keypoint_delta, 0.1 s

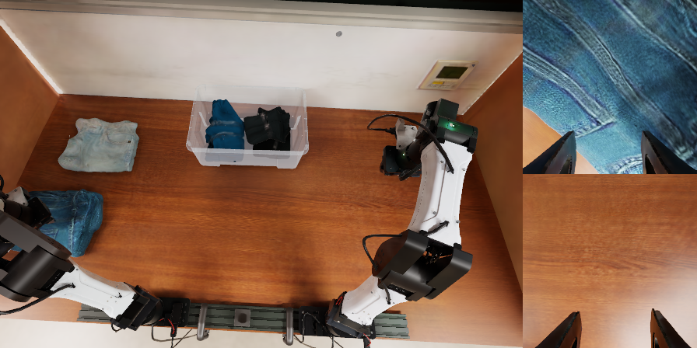R 354 657 353, 0 97 24, 100 1 -4, 41. L -595 790 233, -8 99 10, 72 -1 70, 42. Camera 893, 2 89 45, 100 -2 0

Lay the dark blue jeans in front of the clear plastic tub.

R500500500495500500504500500 L496538506510501494505501486
